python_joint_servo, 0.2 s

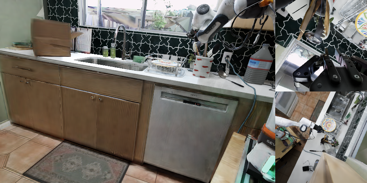R joints 12 24 -61 -97 -42 169 35, 537 616 323, 82 38 -42, -56 67 -49, 26. Camera -715 113 286, 73 59 -35, 66 -75 10
arm.servo_j([0.210, 0.410, -1.069, -1.695, -0.725, 2.944, 0.605])
arm.gripper.move(0.026)

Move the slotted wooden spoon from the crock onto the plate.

arm.servo_j([0.435, 0.546, -1.334, -1.801, -0.857, 2.925, 0.911])
arm.gripper.move(0.035)
